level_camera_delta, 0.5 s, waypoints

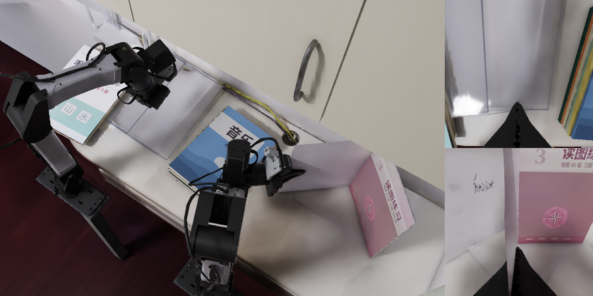R 201 1123 495, 99 12 12, 12 0 -99, 1. L -185 1129 709, 13 98 17, 84 -2 -54, 0. Camera 1266, 0 89 45, 100 0 0

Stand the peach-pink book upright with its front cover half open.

R498506503497498501515 L500501500500500500500
